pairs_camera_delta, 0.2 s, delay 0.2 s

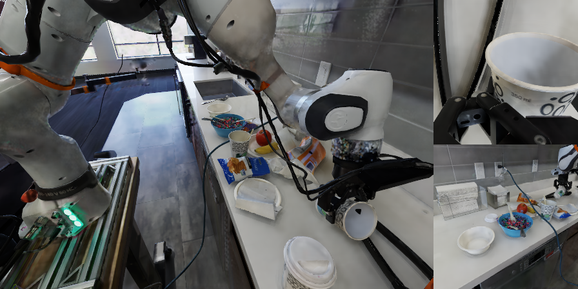R 321 182 470, 9 94 32, -97 16 -19, 78. Camera 496, -3 -83 -55

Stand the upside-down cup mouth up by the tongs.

position x=-15 y=-16 z=-22 rotation rx=-20.0 ry=+5.1 rz=-2.8 grip=+1
